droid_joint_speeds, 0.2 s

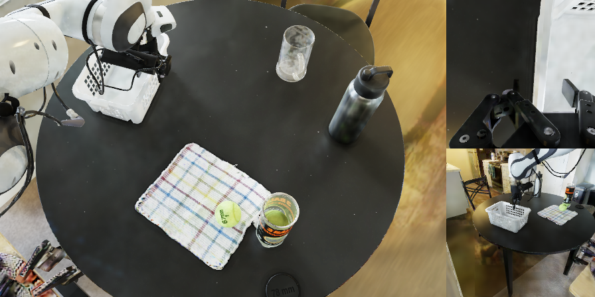R joints 9 44 9 -80 -6 122 -3, 696 206 104, -3 0 -100, -40 92 1, 61. Camera 332 -373 950, 34 29 -89, 64 -76 0

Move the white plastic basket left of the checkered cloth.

[0.01, 0.05, -0.01, -0.02, 0.00, 0.07, 0.02, 0.75]
